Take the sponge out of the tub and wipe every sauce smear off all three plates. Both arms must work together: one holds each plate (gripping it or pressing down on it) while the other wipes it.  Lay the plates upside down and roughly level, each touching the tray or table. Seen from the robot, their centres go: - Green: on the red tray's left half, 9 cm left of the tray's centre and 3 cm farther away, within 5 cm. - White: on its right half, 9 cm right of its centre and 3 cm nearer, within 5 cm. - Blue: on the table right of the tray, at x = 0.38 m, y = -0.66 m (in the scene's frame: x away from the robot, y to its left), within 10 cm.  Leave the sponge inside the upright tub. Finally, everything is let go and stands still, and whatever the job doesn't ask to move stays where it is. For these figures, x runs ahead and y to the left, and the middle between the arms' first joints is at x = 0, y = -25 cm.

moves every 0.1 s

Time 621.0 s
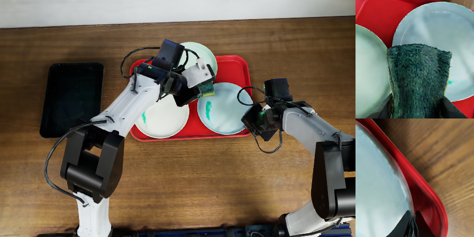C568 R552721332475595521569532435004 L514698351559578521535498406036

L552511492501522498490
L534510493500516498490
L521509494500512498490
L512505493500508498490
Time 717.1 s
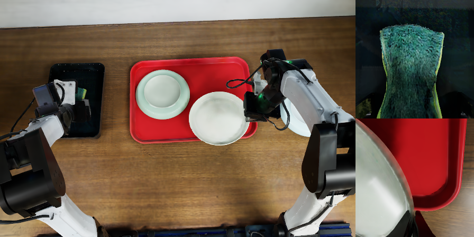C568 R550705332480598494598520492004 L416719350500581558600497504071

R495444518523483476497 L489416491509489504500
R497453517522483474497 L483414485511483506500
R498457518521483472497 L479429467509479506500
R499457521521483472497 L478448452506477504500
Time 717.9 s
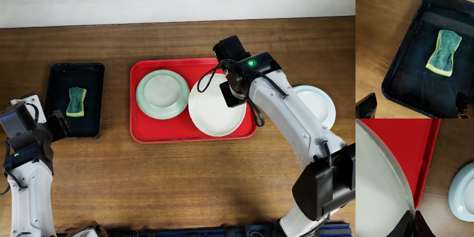C568 R544685342524592531591468525004 L408688326476573564593498537071

R496457529525482470497 L488493465501487502500
R496457527524483470497 L491497474500490502500
R498461522522483468497 L495498485499494502500
R500466517520484466497 L496498490499496502500
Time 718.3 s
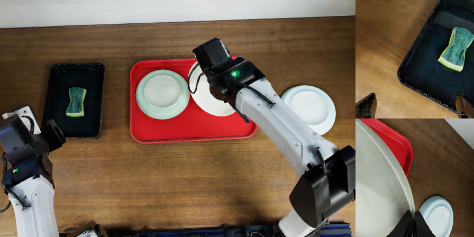C568 R539674354537569562572436527004 L405687317469571563588498547071

R502473513518484465497 L497498493499497502500
R503476510517485464497 L497498493499498502500
R504482505514486464497 L498498494499498502500
R504488501512487464497 L498498494
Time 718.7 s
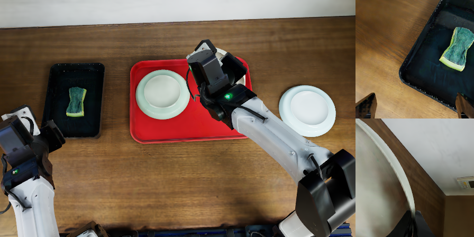C568 R536669361540542581552416518004 L405687317468571563588498547071

R504499498510488465497 L498498496
R504509496507489465497 L499500497
R504519495505490464497
R502527496504490465497
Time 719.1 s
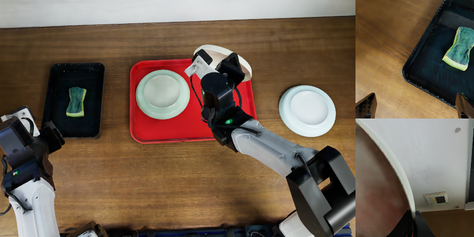C568 R537667363536509593528404498004 L404686316466571562587499549071

R500539497500491467497
R499546498496492469497
R498537500494494477497
R499528501494496485497
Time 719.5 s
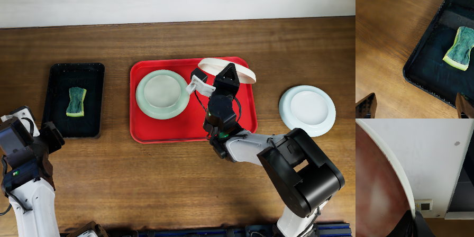C568 R536678362532500595505400498004 L404686316466571561587500549071

R499516501496497491497
R500509500498498495497
R501507500499498496497
R501507500499499497497
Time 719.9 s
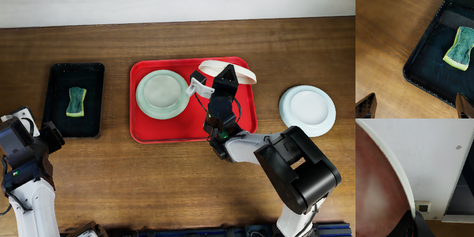C568 R536679362531499595501400499004 L404686316466571561587500549071

R501508500498499497497
R501508500498499497497
R501506500
R501504500
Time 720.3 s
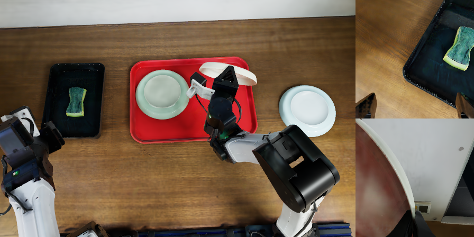C568 R536681362530500595499400501004 L404686316466571561587500549071

hold
hold
hold
R498498493499500501540
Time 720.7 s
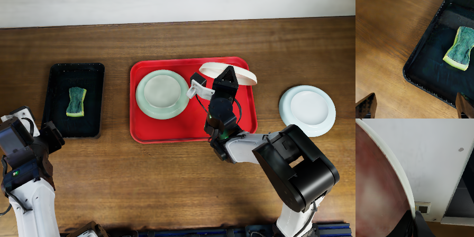C568 R536681362530500596498400501011 L404686316466571561587500549071

R496496487498500501540
R493497478497500502540
R490493472498500505520
R490495469496501507511
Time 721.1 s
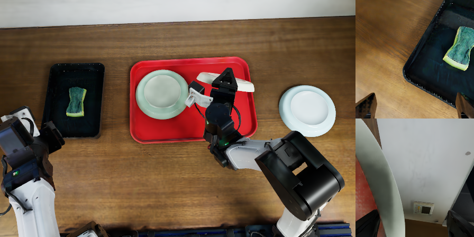C568 R534685356528507596495401509060 L404686316466571561587500549071

R492501470494502508500
R494509472493504510500
R494517474492504512500
R495524476489505514500
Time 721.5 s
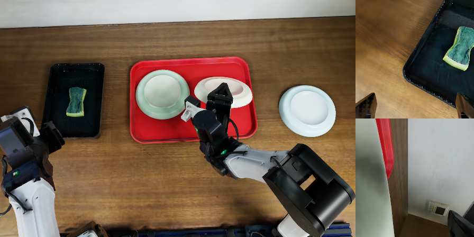C568 R532694347528525593495404527061 L404686316466571561587500549071

R495526478487505516500
R492523483486505519500
R485518490487505522500
R480515497488504523500
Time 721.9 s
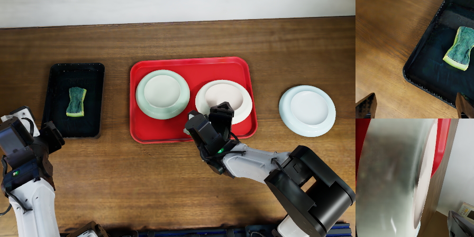C568 R534709339531550581502414552061 L404686316466571561587500549071

R480518499487504522500
R482511494491503516500
R484502488496503511500
R484487484501502508500
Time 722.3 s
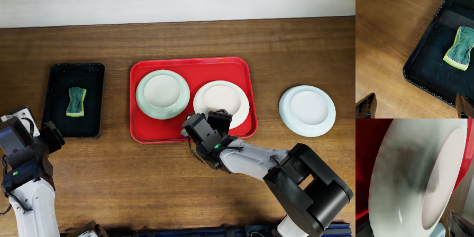C568 R532715335527563573512422562061 L404686316466571561587500549071

R482476481504502507500
R482463480505502507500
R483455481507503507500
R484437487509503507500
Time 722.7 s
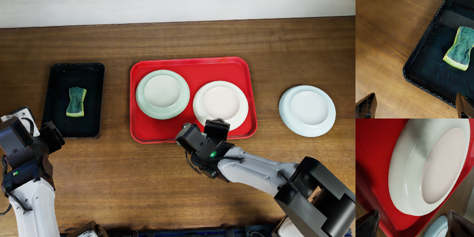C568 R529710325526566570511426566061 L404686316466571561587500549071

R485422492509503507500
R488420500510504508500
R489426505510503508500
R493446505508503506500
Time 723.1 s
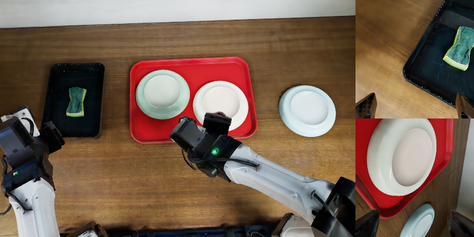C568 R526691324525565571515425564061 L404686316466571561587500549071

R495460504507502504500
R496471502507501503500
R497476502506501503500
R497478501506501503500
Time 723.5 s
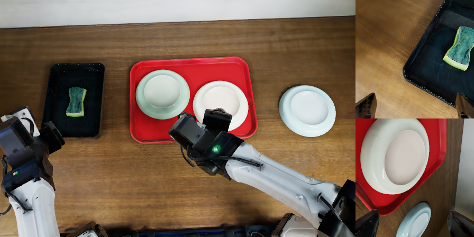C568 R526688324525565572516424563061 L404686316466571561587500549071

R497479501506501503500
R497479501506501502500
R497479501506501502500
R497482501505501503500
R499489501503501502500
